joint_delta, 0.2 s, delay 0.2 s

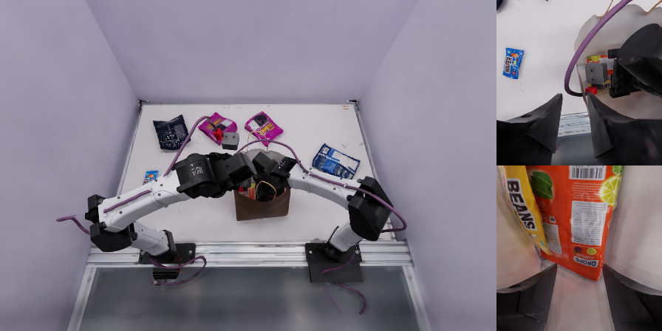R joints 51 91 64 -50 2 -41, 215 -88 99, 18 17 -97, 98 1 19, 65. L joints -69 81 94 -78 -38 -54, 179 71 294, 70 -9 -71, -12 -99 2, 38. Camera -163 14 969, 49 -1 -87, -1 -100 1

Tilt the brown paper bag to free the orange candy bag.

R500500500500500500499 L476553546442460423501
